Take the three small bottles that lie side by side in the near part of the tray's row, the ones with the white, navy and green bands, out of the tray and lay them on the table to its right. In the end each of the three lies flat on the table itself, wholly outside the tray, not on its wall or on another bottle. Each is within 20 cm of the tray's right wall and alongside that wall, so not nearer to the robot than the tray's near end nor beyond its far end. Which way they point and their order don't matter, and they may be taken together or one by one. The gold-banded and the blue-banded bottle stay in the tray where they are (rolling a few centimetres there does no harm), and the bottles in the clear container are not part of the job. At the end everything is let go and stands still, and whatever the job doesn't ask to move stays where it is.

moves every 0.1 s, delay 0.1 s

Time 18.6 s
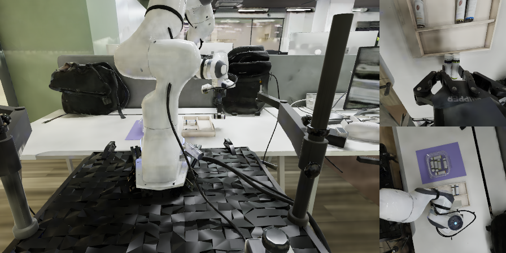C520 R540593547501600500511500599044e493453470

R528526510
R521526509501498502490
R512526509501498503490
R506523509501498503490
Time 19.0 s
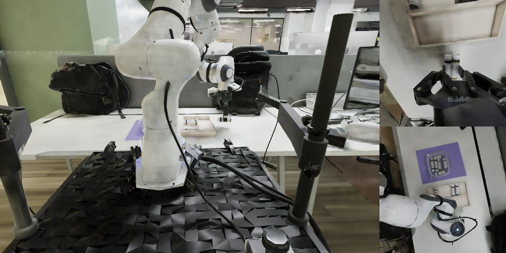C520 R548599548502600499511501599044e497458473

R503521509502498503490
R501517509502498503490
R501516509502498503490
R501516509503498503490
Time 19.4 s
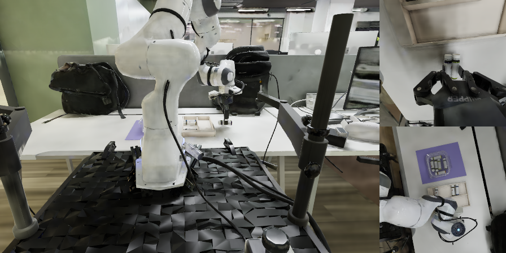C520 R549603548502600497511503599044e498461475

R501515509503498503490
R500515509503499503490
R501515509503499502490
R501513509504499502490
